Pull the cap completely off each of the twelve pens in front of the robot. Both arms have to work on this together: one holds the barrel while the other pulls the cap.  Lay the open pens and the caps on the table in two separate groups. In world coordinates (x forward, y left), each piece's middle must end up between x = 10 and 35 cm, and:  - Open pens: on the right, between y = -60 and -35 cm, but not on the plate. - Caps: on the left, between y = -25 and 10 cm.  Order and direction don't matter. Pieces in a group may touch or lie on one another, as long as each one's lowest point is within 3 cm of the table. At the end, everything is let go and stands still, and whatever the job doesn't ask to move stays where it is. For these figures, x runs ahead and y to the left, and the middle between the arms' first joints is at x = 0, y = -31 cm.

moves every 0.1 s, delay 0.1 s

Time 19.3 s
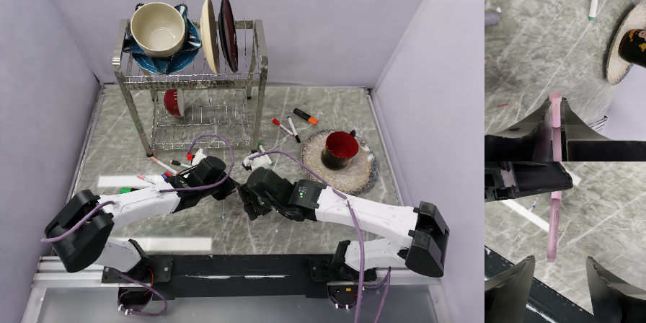C559 R512704338457575551583510556060 L502714355544570557561431538011

R491506508504505503500
R493510506504504502500
R495511504503504501500
R497510504502503500500
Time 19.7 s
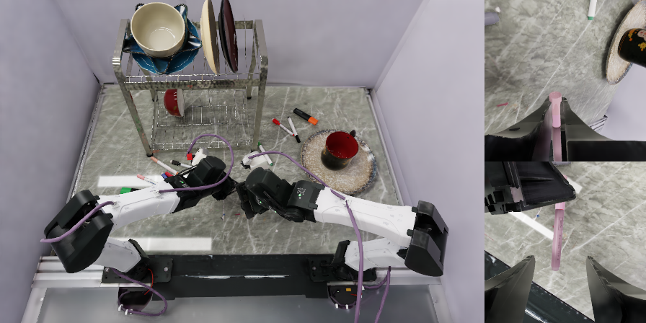C559 R511704338456573553583510555060 L502714355544570557561430538011

R497506505502503501500
R497506505502503501500
R498506504502503500500
R498506504501503500500
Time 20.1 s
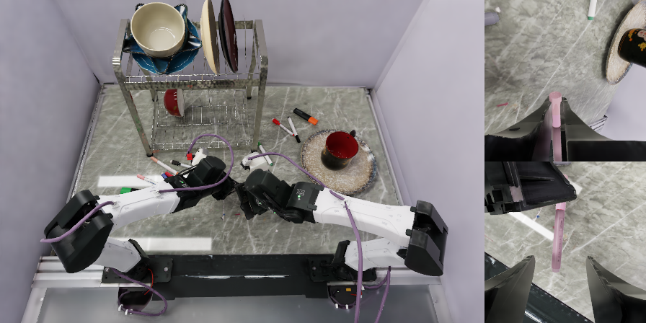C559 R510704339456572554583511554060 L502714355544570557561430538011

R499506503
R499504502
hold
hold
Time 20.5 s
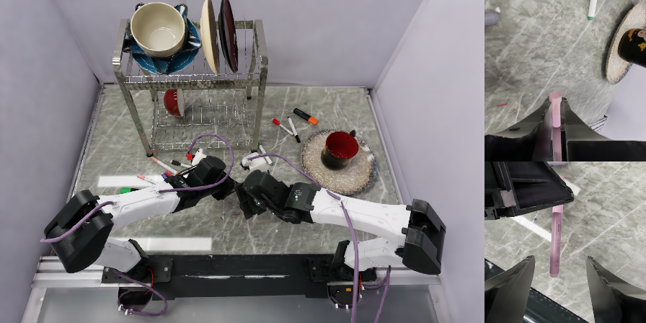C559 R510706340457572555585510552060 L502714355544570557561430538011

hold
hold
hold
R496509498498503498500
R492517496496506496500
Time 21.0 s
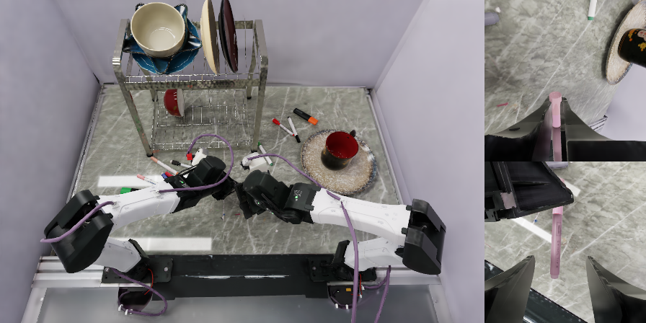C559 R510706340458572555585510552060 L502714355544570557561430538011

R493520496496505496500
R495515498498504499500
R497503502500503502460
R497500502501502503460
